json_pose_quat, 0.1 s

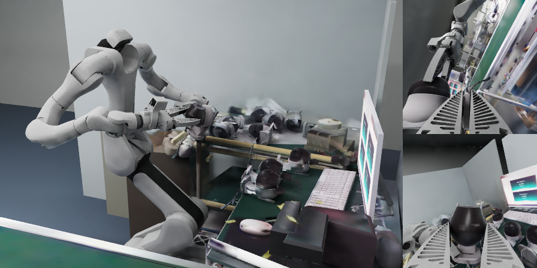R 358 -78 296, 54 83 -10, 78 -54 -32, 76. L 318 -22 218, 25 -96 -9, -38 -1 -93, 14. Camera 963 -1603 815, -32 88 -34, 94 35 0
{"right": {"position": [0.358, -0.078, 0.296], "rotation": [0.411, -0.700, -0.244, -0.530], "gripper": 0.076}, "left": {"position": [0.318, -0.022, 0.218], "rotation": [0.042, 0.229, -0.703, 0.673], "gripper": 0.014}}

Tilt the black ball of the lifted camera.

{"right": {"position": [0.358, -0.077, 0.299], "rotation": [0.408, -0.702, -0.252, -0.527], "gripper": 0.036}, "left": {"position": [0.318, -0.022, 0.219], "rotation": [0.040, 0.226, -0.706, 0.670], "gripper": 0.000}}
